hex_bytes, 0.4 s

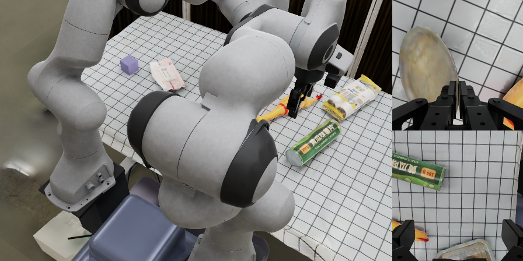R 269 778 756, 1 100 1, -54 1 -84, 85. L 232 977 1100, 0 100 1, 98 0 -21, 3. Camera 1085, 0 76 65, 100 0 0

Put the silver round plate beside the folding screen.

8008008008008008000017BB7376FB800800800FFF
